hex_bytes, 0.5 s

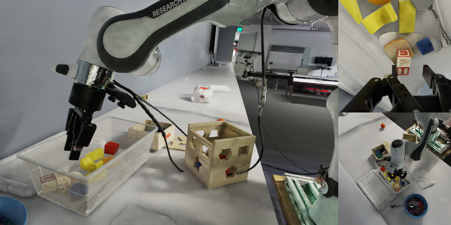R -219 255 464, -24 95 -18, 60 1 -80, 48. Camera 357, 2 29 96, 100 -8 0

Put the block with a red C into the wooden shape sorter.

8177FD8C58027E680F737
